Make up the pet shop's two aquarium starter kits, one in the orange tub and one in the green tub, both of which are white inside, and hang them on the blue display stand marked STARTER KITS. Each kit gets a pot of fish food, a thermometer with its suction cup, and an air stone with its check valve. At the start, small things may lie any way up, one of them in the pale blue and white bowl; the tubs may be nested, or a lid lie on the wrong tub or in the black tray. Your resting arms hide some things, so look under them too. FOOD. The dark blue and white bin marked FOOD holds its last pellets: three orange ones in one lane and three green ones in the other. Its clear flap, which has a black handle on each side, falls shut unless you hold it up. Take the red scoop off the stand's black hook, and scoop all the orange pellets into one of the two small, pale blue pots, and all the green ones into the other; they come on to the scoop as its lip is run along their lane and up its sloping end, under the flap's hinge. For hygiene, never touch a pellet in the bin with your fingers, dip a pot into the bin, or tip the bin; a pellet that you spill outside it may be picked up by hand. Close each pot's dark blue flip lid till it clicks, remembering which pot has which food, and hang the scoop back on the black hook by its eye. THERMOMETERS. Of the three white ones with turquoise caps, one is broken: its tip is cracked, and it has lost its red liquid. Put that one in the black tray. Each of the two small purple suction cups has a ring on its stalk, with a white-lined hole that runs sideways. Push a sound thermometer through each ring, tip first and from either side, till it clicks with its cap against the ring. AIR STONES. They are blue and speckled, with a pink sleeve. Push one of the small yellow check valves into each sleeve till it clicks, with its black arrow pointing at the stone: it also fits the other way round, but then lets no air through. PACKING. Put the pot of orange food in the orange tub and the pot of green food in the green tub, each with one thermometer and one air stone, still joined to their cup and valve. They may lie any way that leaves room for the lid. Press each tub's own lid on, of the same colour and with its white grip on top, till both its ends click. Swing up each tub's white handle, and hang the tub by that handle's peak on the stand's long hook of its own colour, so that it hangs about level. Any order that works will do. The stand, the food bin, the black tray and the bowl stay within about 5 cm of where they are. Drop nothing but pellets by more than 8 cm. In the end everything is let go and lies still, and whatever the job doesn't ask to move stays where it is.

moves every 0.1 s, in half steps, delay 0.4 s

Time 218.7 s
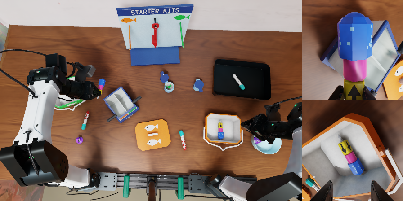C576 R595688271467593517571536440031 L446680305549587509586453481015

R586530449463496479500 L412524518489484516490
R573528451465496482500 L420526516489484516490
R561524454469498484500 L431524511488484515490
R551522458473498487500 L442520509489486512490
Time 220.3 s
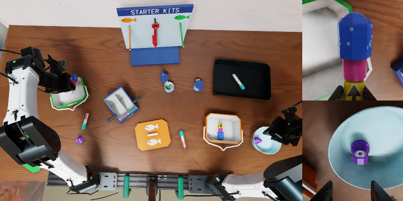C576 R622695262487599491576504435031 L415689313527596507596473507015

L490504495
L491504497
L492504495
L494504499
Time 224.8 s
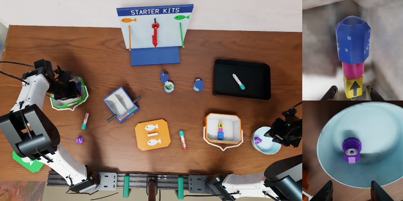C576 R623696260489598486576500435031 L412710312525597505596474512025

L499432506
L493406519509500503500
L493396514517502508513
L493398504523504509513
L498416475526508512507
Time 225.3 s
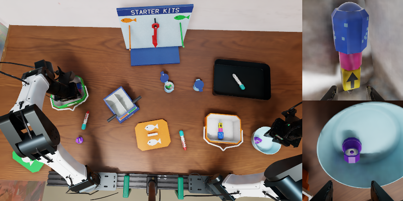C576 R623696260489598486576500435031 L413710310527596501595473513025

L505440445529512512500
L503466448521512510500
L504478443519514511500
L505488437523516514500
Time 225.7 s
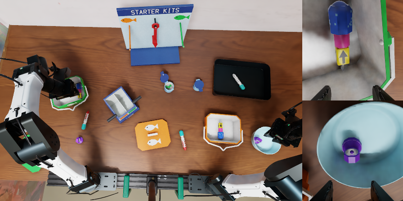C576 R623696260489598486576500435031 L413699310526597503596474513037

L507488426522516512500
L507488426526518514500
L507496426529520515500
L512504419527522513500
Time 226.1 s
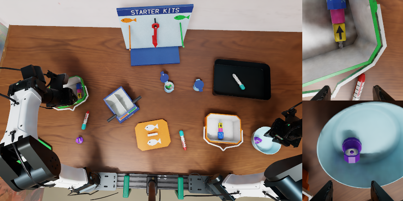C576 R623696260489598486576500435031 L414693301521597514597478507038

L509500444521518510500
L514506451523520509500
L515514453524520508500
L518516446521518508500
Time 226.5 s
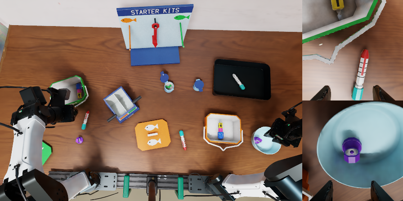C576 R623696260489598486576500435031 L416693288515596525599485499038

L516510459520518506500
L513502480514516503500
L512504485513514501500
L510504486513514501500
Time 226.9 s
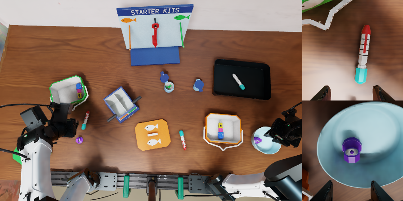C576 R623696260489598486576500435031 L417695276510593534599492493038

L511506484514512503500
L510502489514512503500
L511502491513512501500
L509502492512512500500
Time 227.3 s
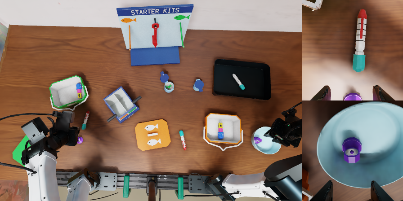C576 R623696260489598486576500435031 L418698269509591540599496488038

L510502494511512502500
L510502494511510502500
L509498499510510501500
L507496503509508499500
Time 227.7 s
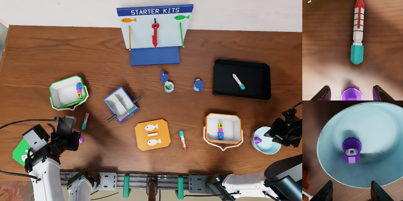C576 R623696260489598486576500435031 L418699266508590542599498486038

L506494506509508499500
L506496506506506498500
L506494506506506498500
L507494507506506498500
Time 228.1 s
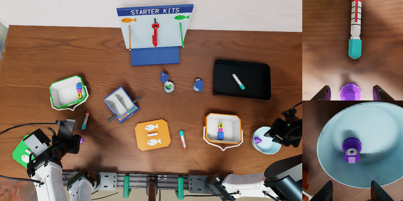C576 R623696260489598486576500435031 L419701264508589544599499484038

L506496506506506498500
L505496504
L503498501
hold
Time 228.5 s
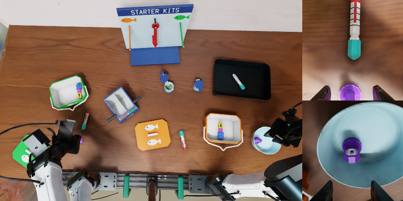C576 R623696260489598486576500435031 L419701264508589545599499483038

hold
hold
R497516499500496500500 L500514507
R496530498500492500500 L499526517
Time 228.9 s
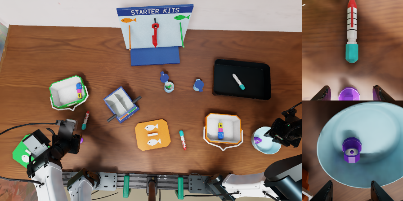C576 R623696260489598486576500435031 L420700265510588547598499481038

R496526498500492500500 L503526512
R497524499500492500500 L508530509493498497500
R501524502502492499500 L506528510494496499500
R501526502502492499500 L505530508493496497500
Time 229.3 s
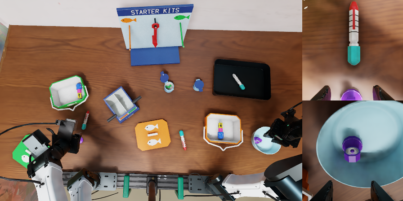C576 R622697259488598486576500435031 L419700266509587549598501480038

R498524501500492500500 L505528504492494498500
R501516502 L501520502492494498500
R501514502 L501518502493494500500
R502516503 L499520503493494500500
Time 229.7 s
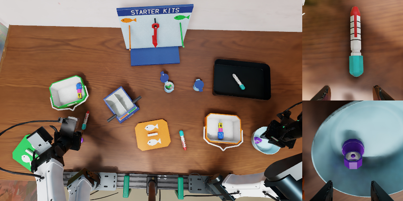C576 R622701259488598486577500437031 L419704269510586550598501479038

R501520502 L502524503493496500500
R501520502 L501524502493496500500
R501514502 L502520499493496500500
R502508503 L501514497493496500500
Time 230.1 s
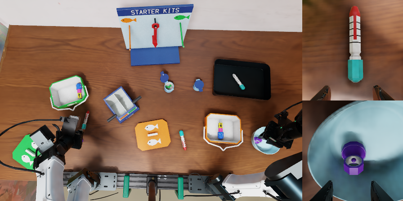C576 R621703258488598485578500438031 L420706270510586550598500480038

R505504504 L501510497493496500500
R505504504 L501508497494496502500
R505504504 L501508497494496502500
R505504504 L498508497496496500500
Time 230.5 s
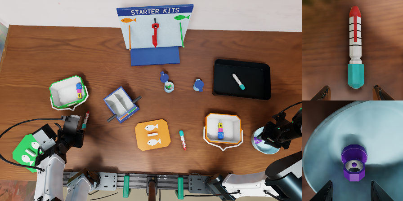C576 R621706258488598485578500438031 L420708271510586550598500480038

R502502503 L498506497496496500500
L498506497
L499502498
hold
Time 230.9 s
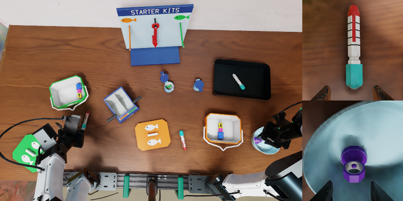C576 R621706258488598485578500438031 L420709271510587549598500480038

hold
hold
R502506499 L502504503
R499512498 L502510506
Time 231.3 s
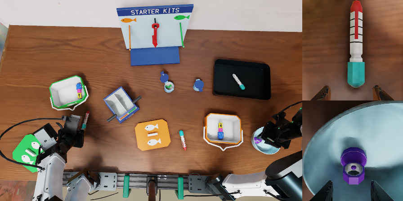C576 R621706258488598486579500439031 L420710270509588547598500482038

R497518495 L503516508
R494518494 L503518505
R495518496 L503516505
R495516496 L503516505
R495516496 L502516506
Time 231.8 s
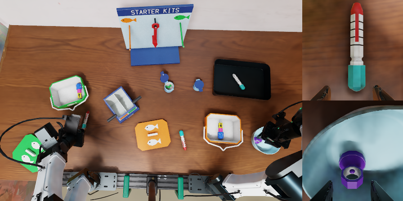C576 R622707258489598486579500439031 L420710271509587548598500481038

R495512496 L502512503
R495506496 L502506499
R498502497
hold
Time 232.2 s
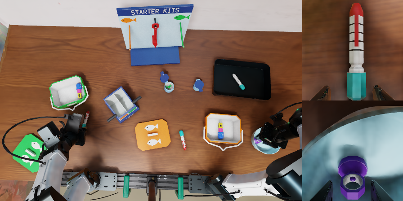C576 R621710258489598486579500439031 L420713273509587548598500481038

hold
R498500501500500500469 L500500500500500500462
R497500499500500500469 L498500501500500500462
R499500498500502500481 L498500501500500500484
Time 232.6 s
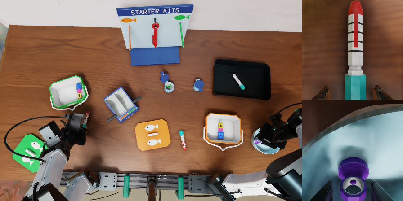C576 R621712258489598485579500439031 L420714273509588547598499481038

R499500498500502500481 L500500500500500500484
R499500498500502500481 L500500500500500500484
R501478502 L497482492
R503456505 L495466482
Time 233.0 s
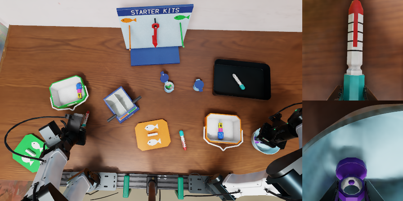C576 R621711258489598485579500439021 L420714273509588547598499481016

R509430513 L496432479500504500490
R524408527507502493490 L492404488504508502490
R522404531514504489490 L502378518506516498490
R511406528517508486490 L517370534503524493490
R491420527524512485490 L535386544500528488490
R477434527528516484490 L548404545499528487490
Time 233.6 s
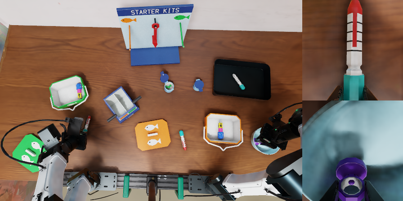C576 R619707256484597482579501439021 L423711266513591539598493483016

R462446527530518488490 L555418541495526484490
R465464520523516495490 L538440533500516488490
R457472525527518497490 L544444536500514488490
R444476531531520497490 L558444532493514485490
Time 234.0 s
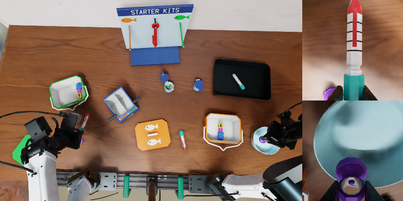C576 R620697258489599487578500437021 L427694267521592532596487474016

R433472533534522497490 L569440537491516482490
R434470538534522502490 L573444539493514481490
R434474538532522506490 L580450536490514480490
R431478537531520508490 L585452533489514479490
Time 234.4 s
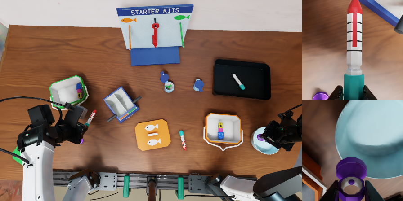C576 R615693260494600497574503432021 L434686271530593522591480464016

R446478530526516507490 L566460529494508483490
R442478532528516510490 L568464525494506483490
R434478535529516512490 L577468524491510482490
R421478536531516516490 L590468525489512479490
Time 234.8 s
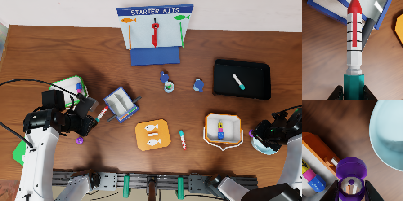C576 R607691263496599510569510428021 L444681275537592512585471457016

R418478538532518520490 L594472525486512478490
R414480536531518523490 L595474522486512478490
R413482534531516526490 L598476520486512478490
R429480526524514523490 L576478515490506480490
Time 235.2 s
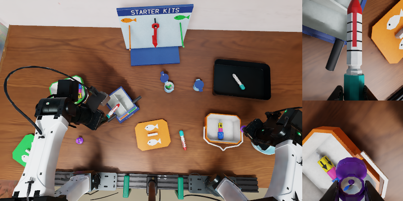C576 R598691267495597522564520426021 L455678278543590502580463453016

R426482526522514526490 L577480512490506480490
R418484528523512528490 L582484514490508480490
R406484527525512532490 L595486515487512480490
R405486523523510535490 L597492514487512480490
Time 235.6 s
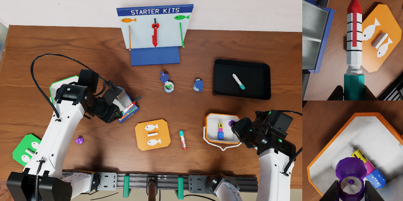C576 R585690272490592538557536427021 L471678281549586489572453449016

R406488520519510538490 L598494516489510479490
R412490518517508537490 L595496515489510479490
R408490516514506541490 L585496514490508480490
R406492513514504544490 L575494514491508482490
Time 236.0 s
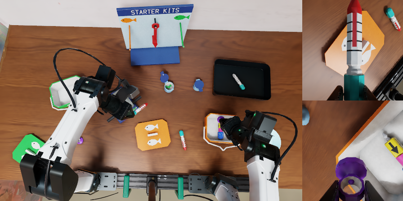C576 R575690276484587547552548430021 L481678282552583481567446449016

R417492508509504540490 L558490513492504484490
R417496503505502542490 L553490516495504484490
R413496506505498544490 L550490518496502486490
R418498502504498543490 L547488517499502487490
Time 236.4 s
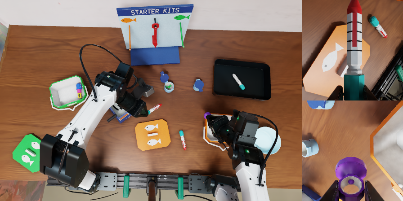C576 R560691280472576558542565436021 L496682283556578470559438448016

R417510496498494544490 L545488519500500488490
R417516496496492545490 L542488521501500490490
R429516493493490540490 L536488520499500491490
R438520492489490538490 L526486514499500491490
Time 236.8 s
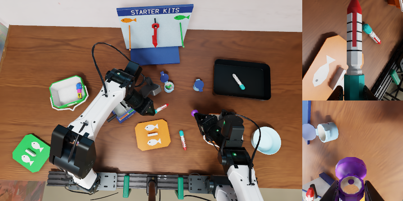C576 R547692283459565564530576442021 L502684285557575466556434449016

R445516495491488534490 L518484510499500491490
R449516495491488530490 L515482509501500490490
R455510496490488525490 L515482509501500490490
R462502500491490523490 L515482509502500492490
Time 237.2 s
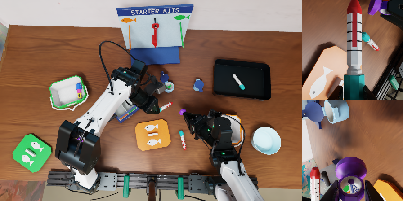C576 R537695284447555564519582445021 L506685287558574466555434449016

R468496502493490519490 L513486506500500493490
R473488506497492514490 L508492502
R478478510499492510490 L504498500
R479472516501494509490
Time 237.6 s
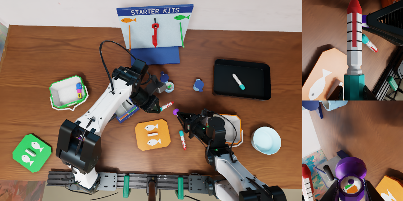C576 R530699285437548561509583444021 L508684287559574466554433449016

R481466522503494508490
R481466522504494507490
R483470518504494507490
R484472515504494507490
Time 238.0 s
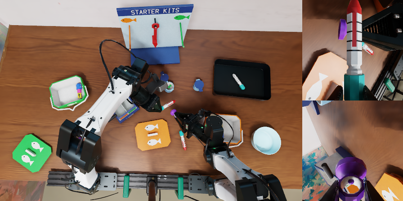C576 R528700285434547558506581441021 L509683288561572466553432449016

R485474514503494505490
R485474514505494504490
R485474514505496504490
R488478510505496504490
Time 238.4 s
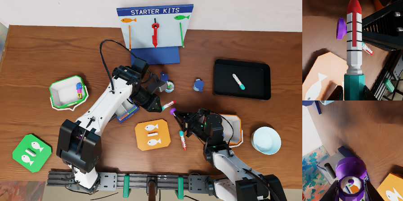C576 R527699286433547558505581441021 L509683288561572466553432449016

R493486504
R497490502
R498494501
R499494503
